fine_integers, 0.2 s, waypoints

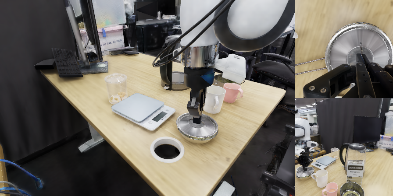R 396 165 53, -9 -4 -100, -34 94 0, 4. Camera 202 527 344, 66 -57 -49, -67 -74 -3
39638,16502,5278,5329,-30002,306,391

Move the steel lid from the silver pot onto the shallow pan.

39435,16454,4588,5315,-30060,296,0
